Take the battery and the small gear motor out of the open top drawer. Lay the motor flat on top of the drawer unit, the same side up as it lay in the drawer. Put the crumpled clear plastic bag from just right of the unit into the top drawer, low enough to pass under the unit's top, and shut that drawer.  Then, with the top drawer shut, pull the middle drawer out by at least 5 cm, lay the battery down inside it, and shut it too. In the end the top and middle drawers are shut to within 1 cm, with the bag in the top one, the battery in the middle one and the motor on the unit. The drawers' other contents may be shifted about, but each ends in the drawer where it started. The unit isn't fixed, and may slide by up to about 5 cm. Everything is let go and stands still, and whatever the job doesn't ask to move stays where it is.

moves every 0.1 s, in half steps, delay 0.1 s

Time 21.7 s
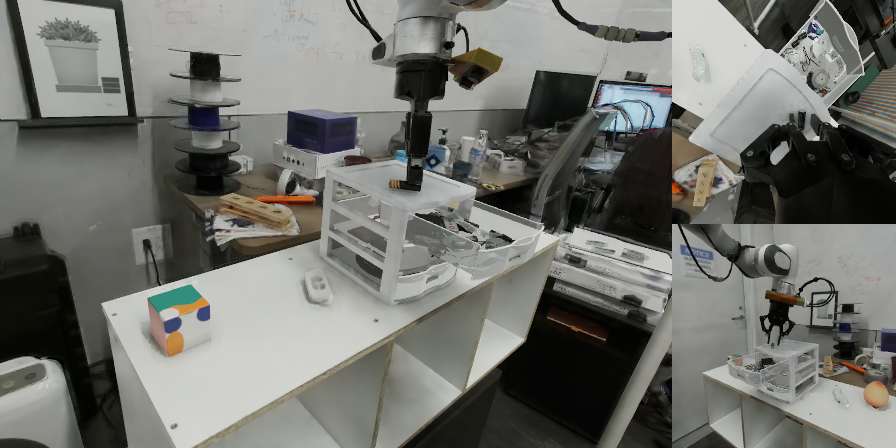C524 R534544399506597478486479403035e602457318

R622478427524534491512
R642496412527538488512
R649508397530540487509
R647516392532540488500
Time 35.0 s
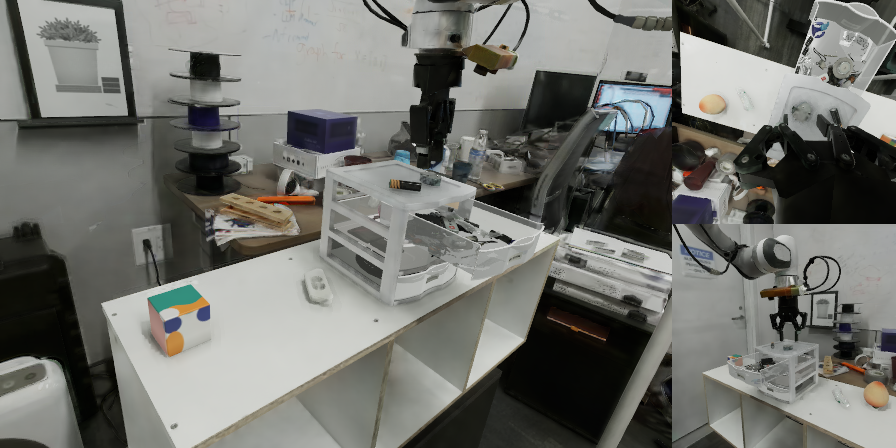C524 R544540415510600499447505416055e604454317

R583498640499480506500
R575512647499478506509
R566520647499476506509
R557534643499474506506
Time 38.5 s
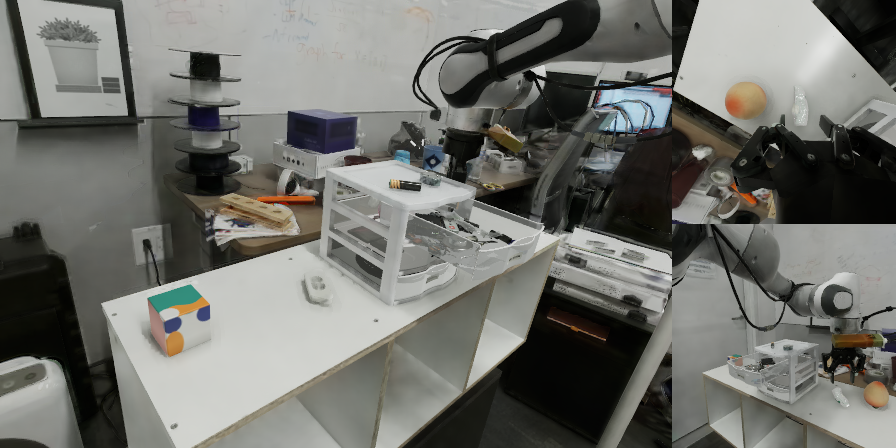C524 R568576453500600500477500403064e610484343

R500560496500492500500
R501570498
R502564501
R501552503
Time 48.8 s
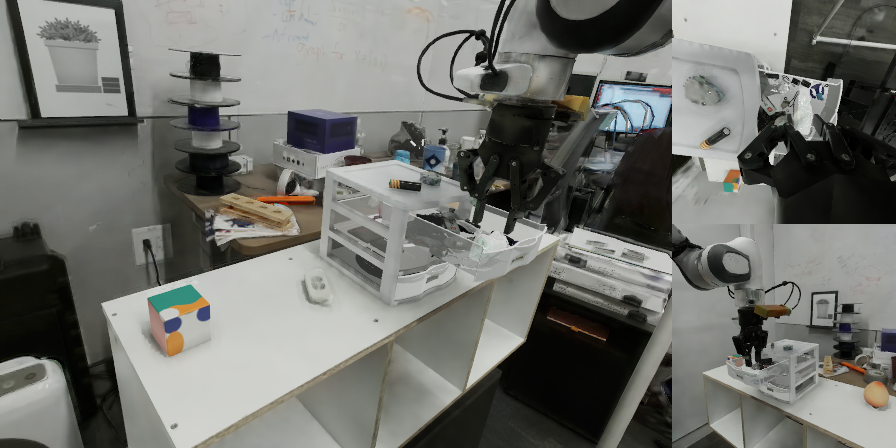C524 R560552380501600500574499433043e626434294

R532434451518510499500
R552466421529516496500
R568492397537520495500
R573510386544520496500
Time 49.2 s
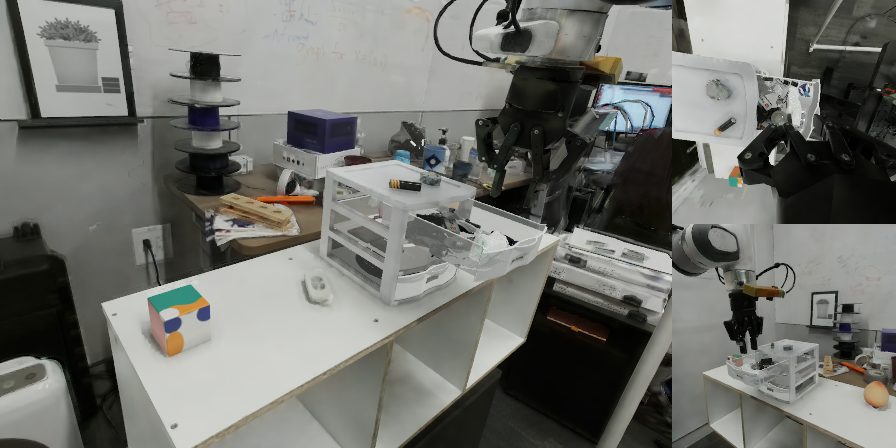C524 R564542376504600508571503429043e632431284

R574518382547520500500
R563538408547520502477
R551556438547520502477
R527570480542518504460
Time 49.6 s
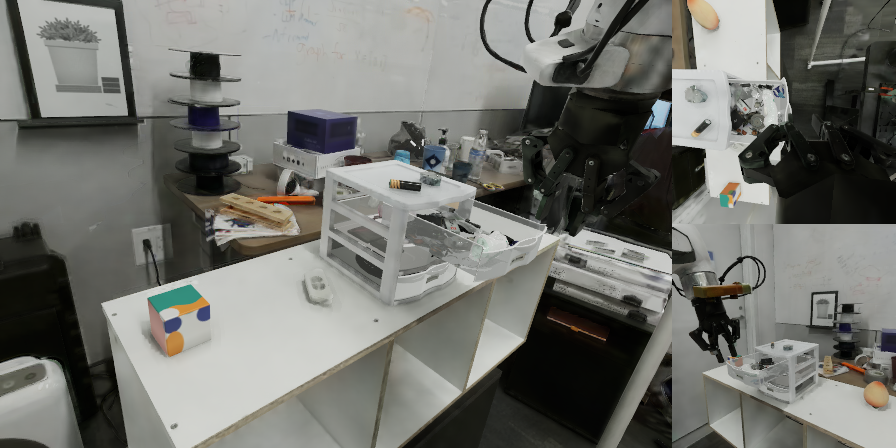C524 R573545362512595529564515425035e639429268

R506578507535516505470
R474558537521510507479
R448536555507506508488
R428518570499502511500
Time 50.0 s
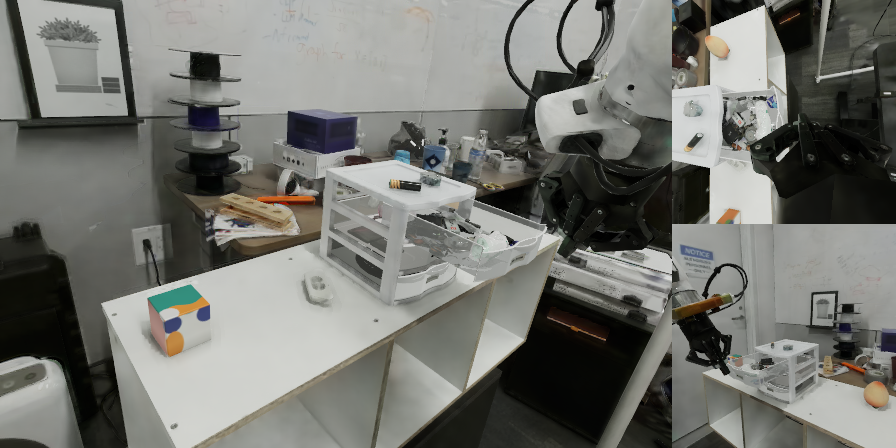C524 R577553363517587546559528424001e636430266

R416508580498500510500
R416508582497500507500
R416512580497500505500
R416512580496500505500
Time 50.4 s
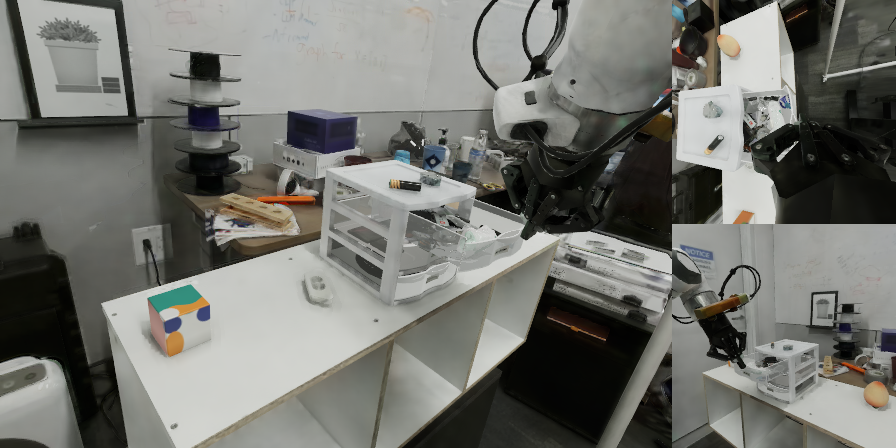C524 R567552375515587547558530425000e631431279

R416512580496502505500
R425512571496502505500
R431514563
R441516552
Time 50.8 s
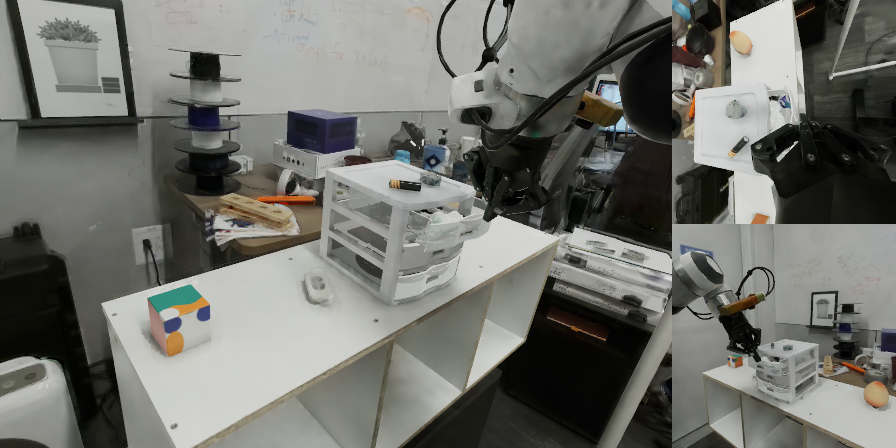C524 R559551385515588546558530424000e627433290

R447516544
R459516527
R468516512
R477514502
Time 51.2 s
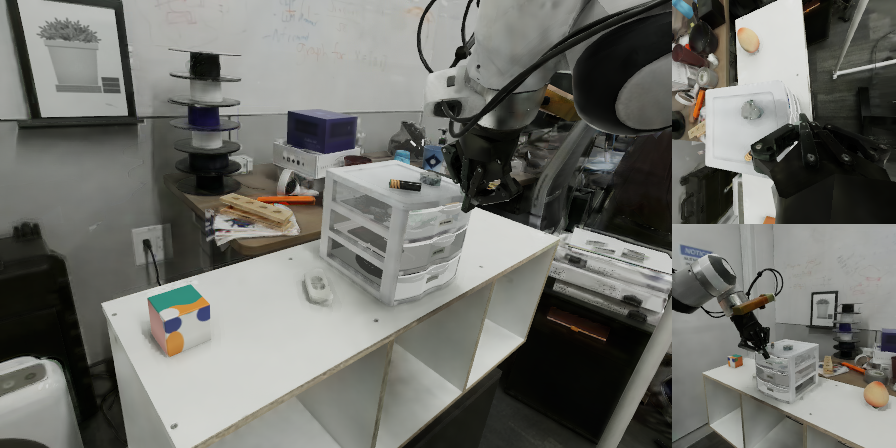C524 R554551392514588546557530423000e625435297

R479512497
R480512495
R480512495
R480512495
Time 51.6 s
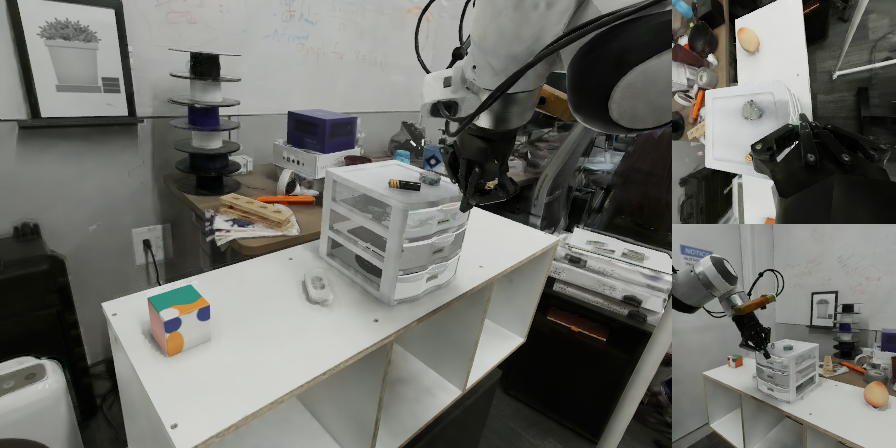C524 R554552393515588545557530423000e624436298

R482512496
R487508500
R492506503
R497500505
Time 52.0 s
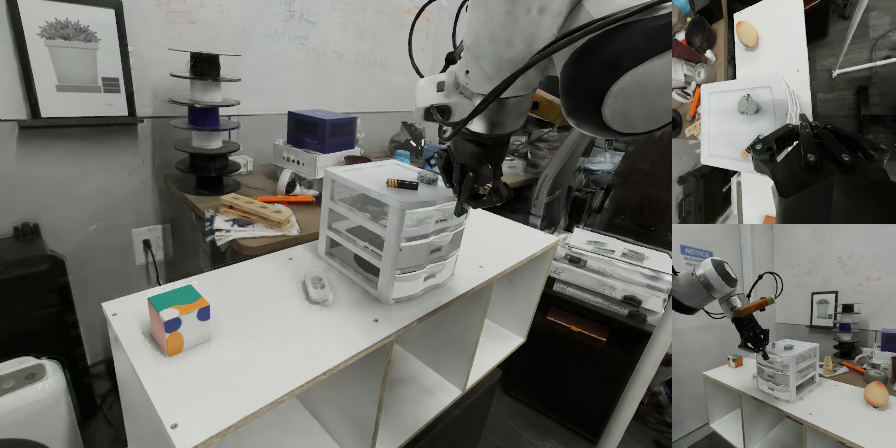C524 R552553391514588544557529423000e623436300

R500496504
R500494504
R503492503
R503492503
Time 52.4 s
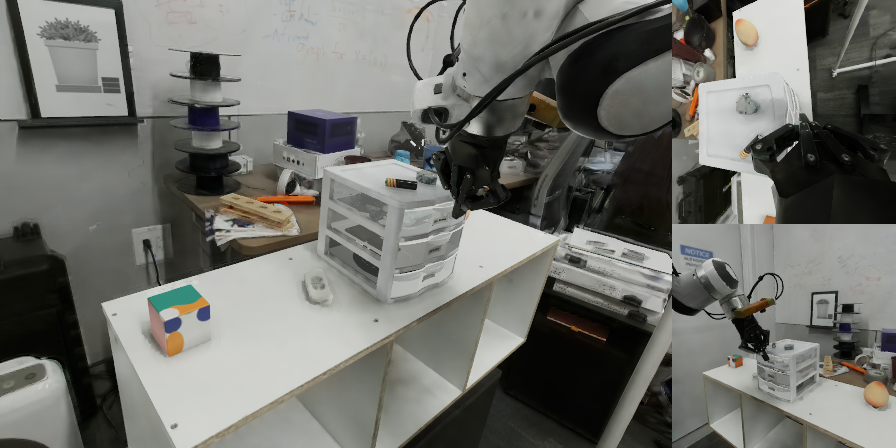C524 R551554392514589544557529423000e623436300

R501494503
R502494501
R503494499
R503494497
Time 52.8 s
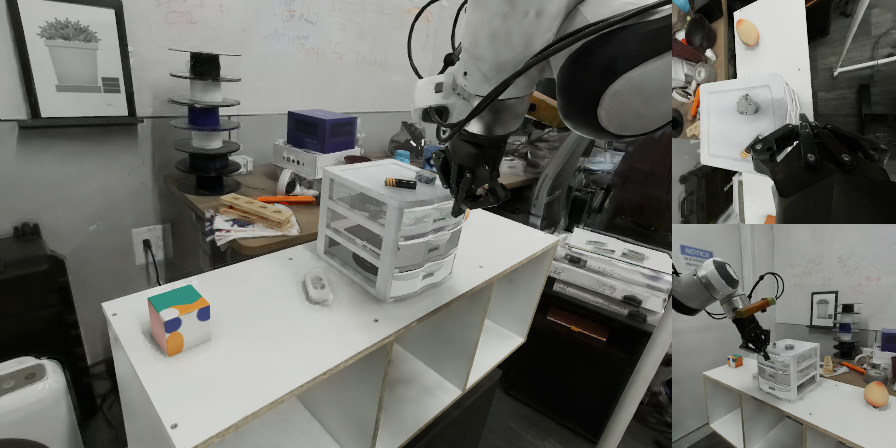C524 R551554392513589544557530423000e623436300

R503494497
R503496497
R503496497
R504500495
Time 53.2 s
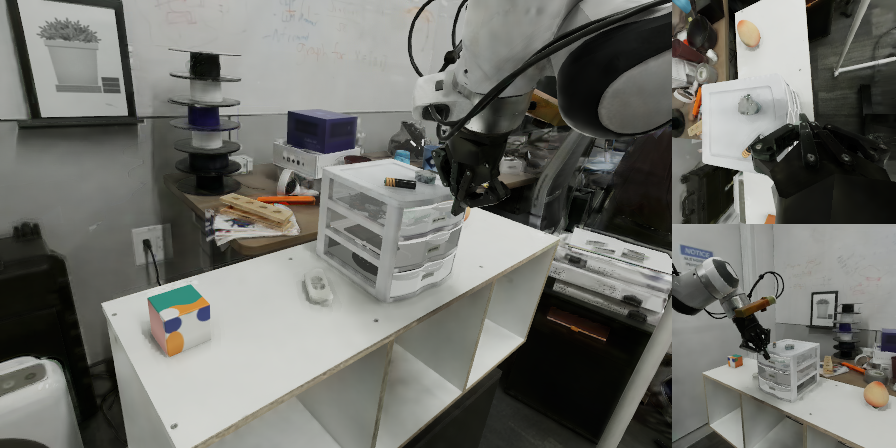C524 R551553393513588545557530424000e623436300

R504502495
R504504495
R513504466503502499500
R523506440507504499500
R526510426524514500500
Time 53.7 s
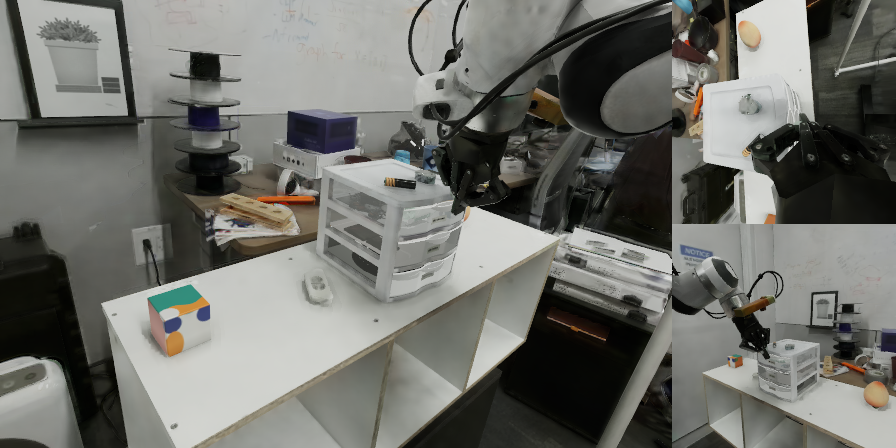C524 R551553392513588546557531424000e623436299

R525510423537524502500
R518512433547530504514
R517512444551534504508
R514512460552534507505
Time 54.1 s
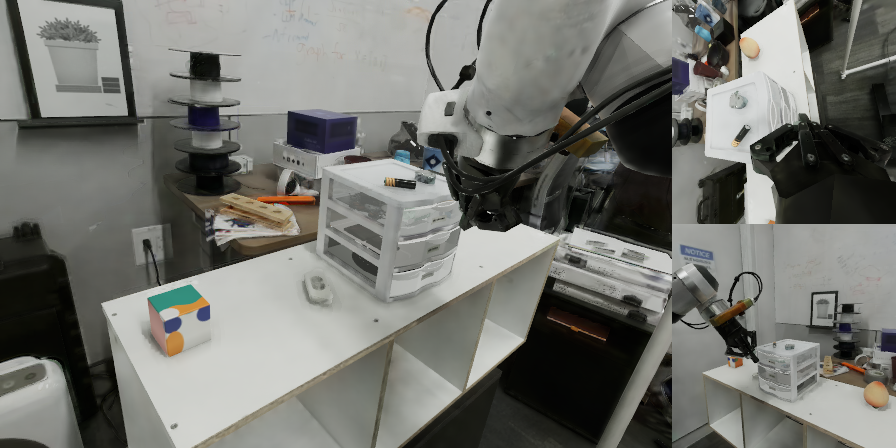C524 R553555381517577562547549427011e623434293

R508510473552532511500
R503514484552526517500
R500518491552522522500
R498522499547516526513
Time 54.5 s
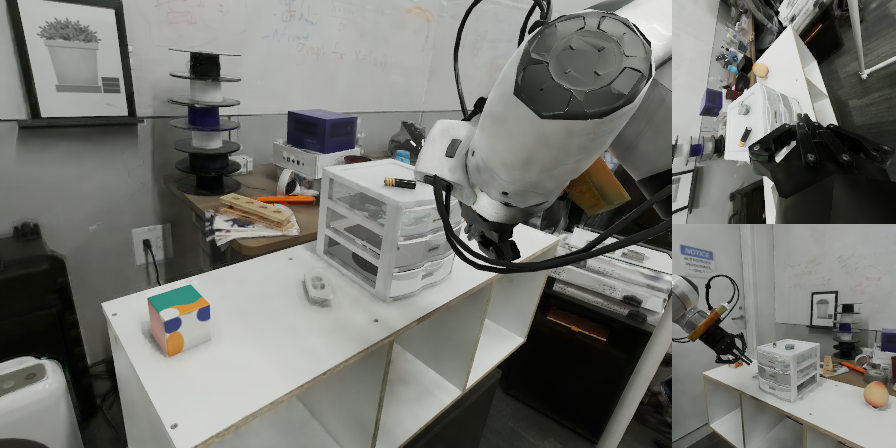C524 R553555377520559578533571438008e619435293

R496522500546510530513
R496520505543506531510
R495518506542504533500
R494518508542502533512
